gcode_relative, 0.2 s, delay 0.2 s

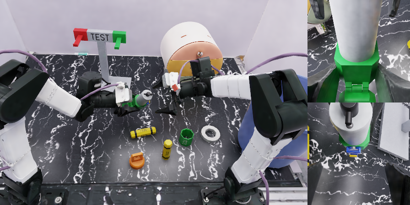R 317 -67 130, 4 95 -32, 86 13 49, 87. L 324 6 98, 21 -96 -19, -87 -10 -48, 46. Camera -254 -10 708, 69 -6 -72, -2 -100 6

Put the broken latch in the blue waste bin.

T1 G91 G1 X2.2 Y7.8 Z-5.0 A-0.1 B0.0 C-0.1 S46.0
T2 G91 G1 X0.0 Y0.0 Z0.0 A0.0 B0.0 C0.0 S35.3
